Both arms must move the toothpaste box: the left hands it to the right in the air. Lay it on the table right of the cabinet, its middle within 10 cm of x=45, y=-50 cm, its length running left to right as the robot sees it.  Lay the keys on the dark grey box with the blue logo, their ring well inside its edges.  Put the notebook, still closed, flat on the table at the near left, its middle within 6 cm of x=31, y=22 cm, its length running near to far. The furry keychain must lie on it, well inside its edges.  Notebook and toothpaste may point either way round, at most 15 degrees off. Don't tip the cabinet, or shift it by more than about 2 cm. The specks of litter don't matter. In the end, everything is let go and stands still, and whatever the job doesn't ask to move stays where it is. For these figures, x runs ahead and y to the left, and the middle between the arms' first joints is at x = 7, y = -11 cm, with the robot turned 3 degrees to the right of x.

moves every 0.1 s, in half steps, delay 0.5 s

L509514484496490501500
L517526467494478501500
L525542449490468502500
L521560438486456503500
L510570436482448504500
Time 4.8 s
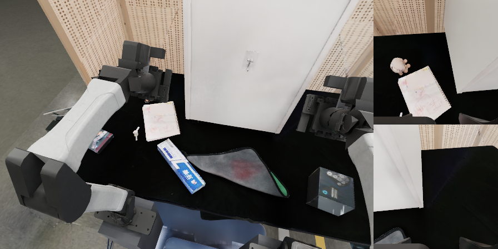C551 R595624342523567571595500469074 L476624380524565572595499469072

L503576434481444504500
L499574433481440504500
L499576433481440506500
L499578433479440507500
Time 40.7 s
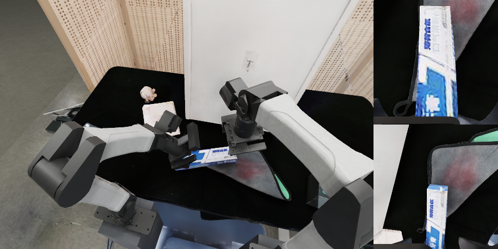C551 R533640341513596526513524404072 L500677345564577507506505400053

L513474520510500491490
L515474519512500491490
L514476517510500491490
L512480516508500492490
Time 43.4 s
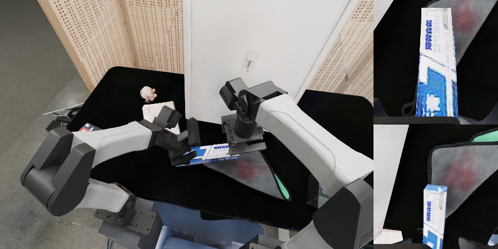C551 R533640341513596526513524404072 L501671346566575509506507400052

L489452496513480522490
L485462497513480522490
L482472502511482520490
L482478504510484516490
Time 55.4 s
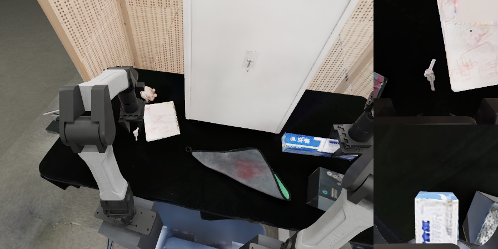C551 R627655343521597509486512402051 L448666373497600508600503502040

R526548504494508499490 L501498512
R520546506496506499490 L501496512
R517548504496504499490 L501494512
R513546501496504499490 L500496510
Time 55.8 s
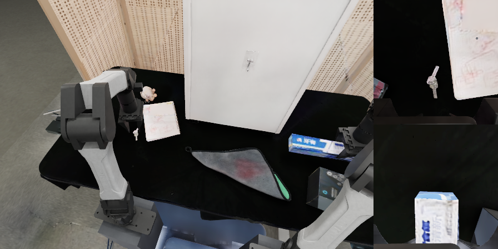C551 R637663344522598503480508402051 L447668376497599510600502504040

R507550494494504501490 L499498504
R504550491492502502490
R502548491492502502490
R503548493492502502490
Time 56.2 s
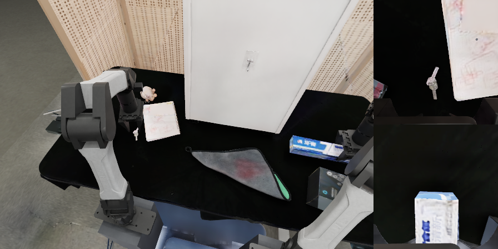C551 R640668345523597502478507403051 L447668376498599510600501504040

R503546493492502502490
R502546491493502504490
R500548492493502504490
R500544492493502504490
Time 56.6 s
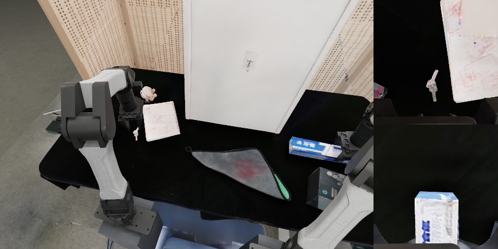C551 R641671346523597503477508403051 L447668377499599511600500504040

R500540490491502504490
R500534492493502504490
R498530490493502504490
R500530490493502504490
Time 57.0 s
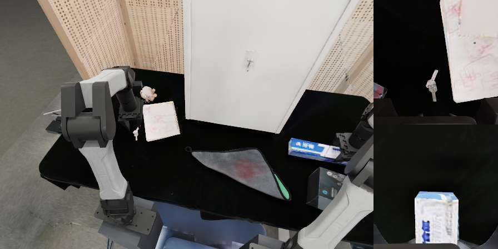C551 R641674346524597503477509403051 L447668377500599511600500504040

R498530490493502504490
R498528490493502504490
R498518492494502501490
R499508496
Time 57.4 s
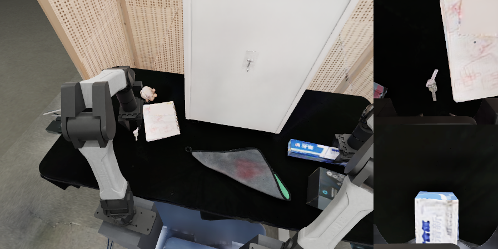C551 R642675346524597503477508403051 L447668377500599511600500504040

R499506494
R499506496
R499506496
R497506497
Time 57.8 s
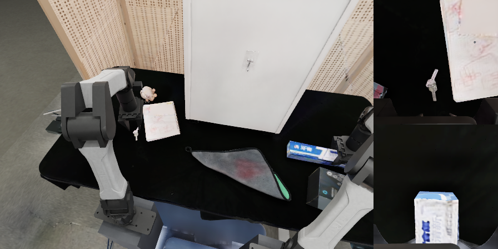C551 R641678346523597501477506403051 L447668377500599511600500504040

R497504497
R497504497
R497504497
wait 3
R500496498
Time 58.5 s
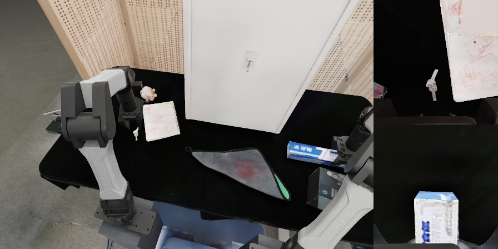C551 R642678345523597500476506403051 L447668377500599511600500504040

R500490498
R500490498498500502524
R498490498498500502524
R500490498498500502522
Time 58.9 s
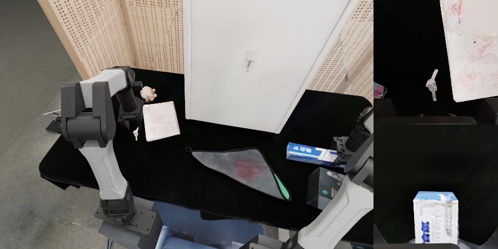C551 R641679345523597500476506403051 L447668377500599511600500504040

R503488503
R506482507
R506482509
R506482509
R503464505
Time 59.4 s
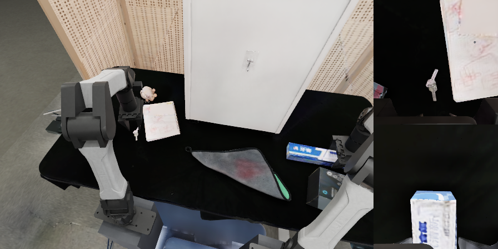C551 R641679345522597499476504403071 L447668377500599511600500504040

R503442503
R496420501504498499500
R491408496
R461420482506492499500
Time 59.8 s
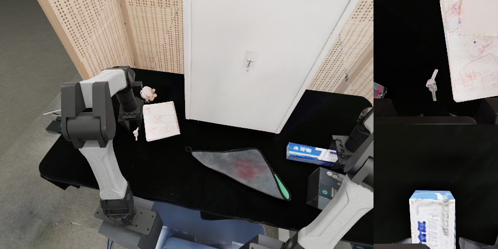C551 R641679345522598498476503403074 L447668377500599511600500504040

R439424475509488496500
R418444472515482494500
R413466479521478493500
R411488496525474492463
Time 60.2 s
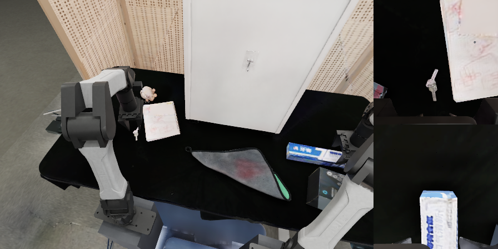C551 R642672346523597499476505403074 L447668377500599511600500504040

R414498509527474492463
R417496523528476489460
R419492531528476489469
R418490537528478489488 L495516515500500500507
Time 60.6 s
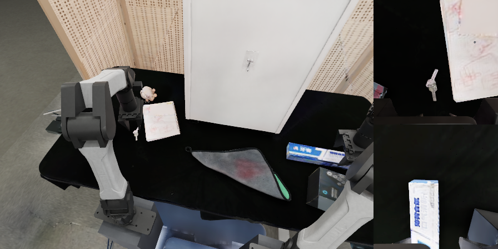C551 R634664339523597500478506403074 L447668377500599511600500504040

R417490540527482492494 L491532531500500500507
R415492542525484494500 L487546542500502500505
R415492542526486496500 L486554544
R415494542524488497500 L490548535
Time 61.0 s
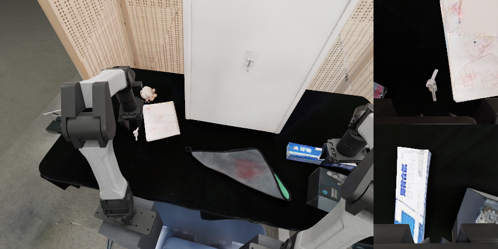C551 R621666336524597507487511401017 L447668377500599511600500504040

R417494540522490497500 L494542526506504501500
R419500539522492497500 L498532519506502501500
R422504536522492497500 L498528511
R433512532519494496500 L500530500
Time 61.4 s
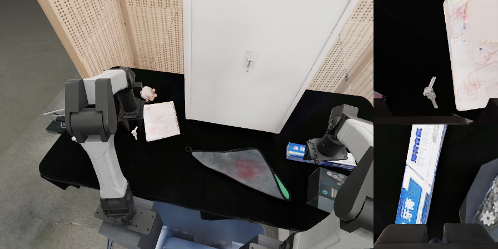C551 R606666339526595519500520402000 L446673380500600508600500504046

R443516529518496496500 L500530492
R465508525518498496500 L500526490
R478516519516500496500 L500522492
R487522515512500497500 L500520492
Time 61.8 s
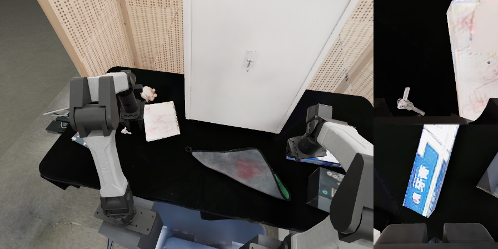C551 R592668344524593527507526404000 L445678385499599511600500504046

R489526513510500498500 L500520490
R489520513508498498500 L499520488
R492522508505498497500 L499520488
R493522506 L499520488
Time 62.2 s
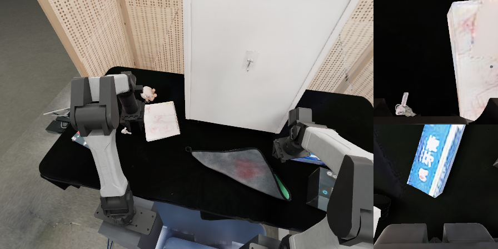C551 R583672347523592532511530405000 L445680385499599512600500504046

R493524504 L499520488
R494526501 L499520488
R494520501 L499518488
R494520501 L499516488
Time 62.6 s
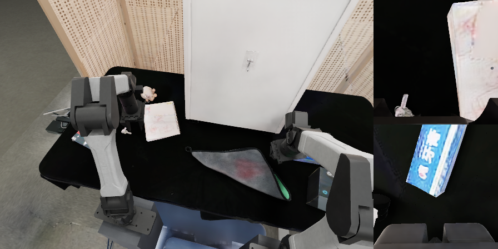C551 R582675348524591535510533406000 L445681386499599512600500504046

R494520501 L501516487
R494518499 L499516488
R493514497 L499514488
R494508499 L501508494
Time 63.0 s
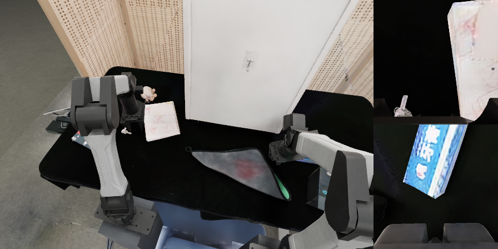C551 R582678348525590535510533406000 L445681386499599512600500504046

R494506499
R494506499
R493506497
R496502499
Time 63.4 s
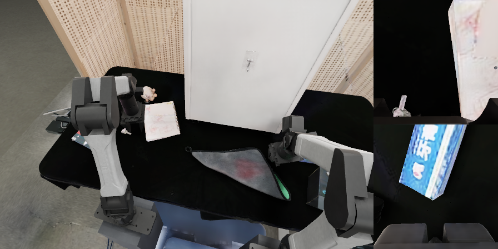C551 R582680349525590535510534406000 L445683385499599511600500504046

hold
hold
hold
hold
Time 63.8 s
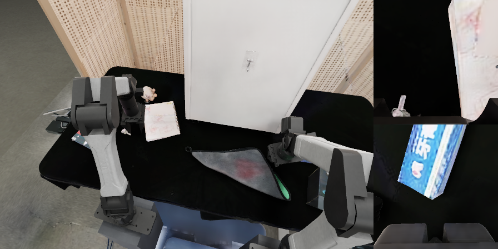C551 R582680349525590536511534407000 L445683385500599511600500504046

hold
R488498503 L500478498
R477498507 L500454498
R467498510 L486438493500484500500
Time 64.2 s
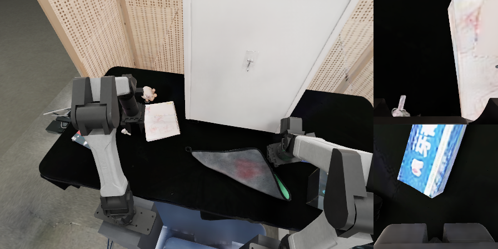C551 R581681349525590536512534407000 L445683385500599511600500503046

R466498512 L474422494502468500500
R470498511 L463420498506454501500
R474500512 L459424499508444500500
R480498511 L463434498509446502500
R484496512 L467442497507448503500
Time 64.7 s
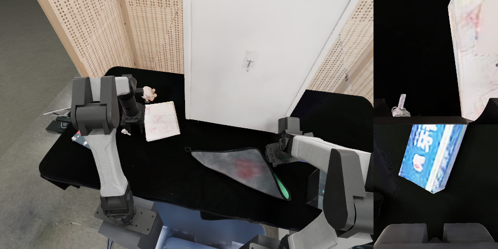C551 R579681349525590537512535407000 L445682384500600509600500504046

R492496508 L473448500507454503500
R497496507 L476448503507460505500
R499496504 L481450506509468504500
R499496504 L486450509509474504500
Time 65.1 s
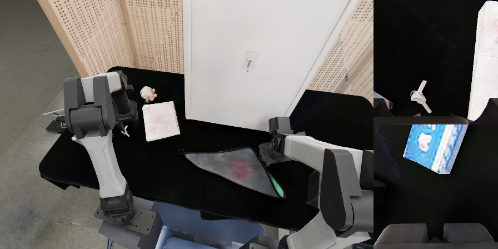C551 R574681350525589537513535407000 L439676382499600508597499523046

R508488498 L490454510509482504500
R517480492 L492456512509488504500
R517464484 L495458513509492504500
R512448481 L495460513509492504500
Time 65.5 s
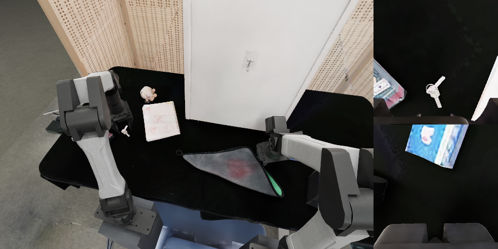C551 R572681351525589537512535407000 L435674380497600505591500542046

R508446488 L495460513511494504500
R502446491 L494462512509494504500
R501454487 L494466512509496504500
R500460484 L495476507507496503500
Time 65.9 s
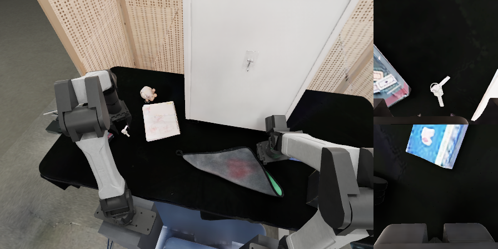C551 R573681350525590536511534407000 L434673380497600505588501548046

R501462485 L498492502
R502466489 L499502496
R500468492 L501506496
R500468492 L502506498
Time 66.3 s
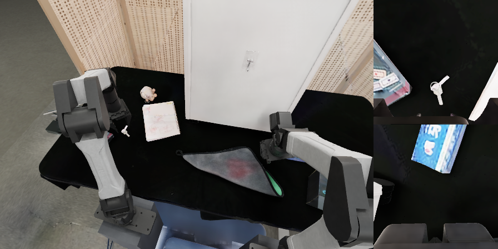C551 R573674349526590536511534407000 L434671381496600507587500549046

R501466494 L502506498
R501464494 L502506498
R499470496 L502506498
R500476498 L502506498
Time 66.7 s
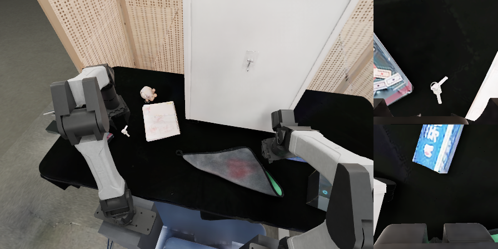C551 R573671347526590535511533406000 L433668382495599510586500551046

R500482498 L502506498
R502484498 L502506498
R500482500 L502506498
R500484502 L502506498
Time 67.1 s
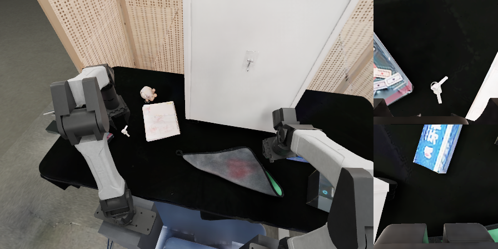C551 R573668346526590535511533406000 L433668382495599510586500551046

R500490502 L502506498
L500504500
hold
hold
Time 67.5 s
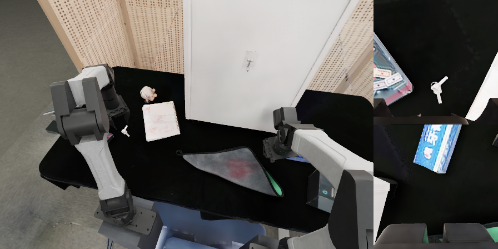C551 R573667346526590535511533406000 L433668382495599510586500551046

hold
hold
L494518512500498500500
L489534523
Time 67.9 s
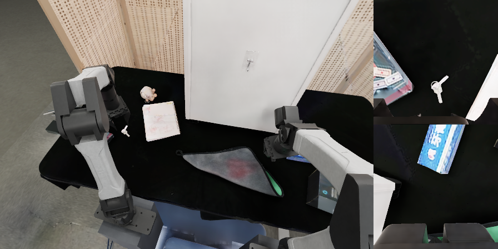C551 R573666346525590536512534407000 L434668381495599509586500551046

L486548528500494500500
L484548530500494502500
L486528528504494501500
L489522523507496503500
